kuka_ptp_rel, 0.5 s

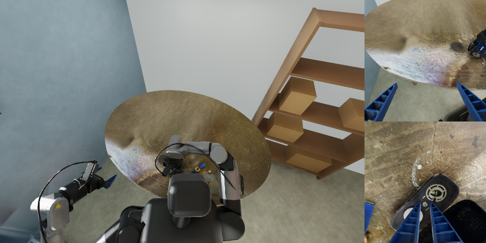R joints -120 -32 96 -85 60 -71 13, 340 47 20, -6 4 -100, 49 87 0, 16. L joints 46 59 89 -122 -55 -80 -67, 242 405 213, 73 -33 -60, -40 -92 2, 101. Camera -84 -2 1039, 64 -1 -77, -2 -100 0

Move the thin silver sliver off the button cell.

R: PTP_REL {A1 1.57, A2 0.03, A3 -1.74, A4 0.04, A5 1.89, A6 -1.16, A7 0.77}
R: GRIP(10.9)
